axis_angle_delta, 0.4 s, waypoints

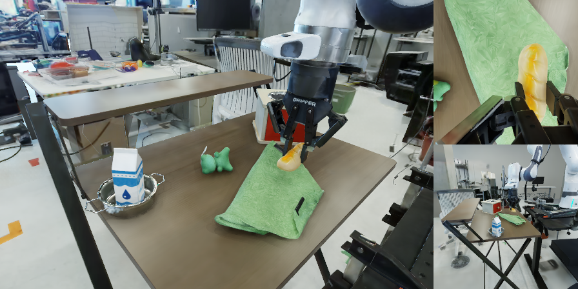R 516 49 81, 1 1 -100, -97 -25 -1, 29. Camera 280 442 312, 68 -57 -46, -62 -78 5

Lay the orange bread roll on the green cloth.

position: 1.2 3.6 -3.9; rotation: -0.12 0.11 0.99 6.0; gripper: 0.0
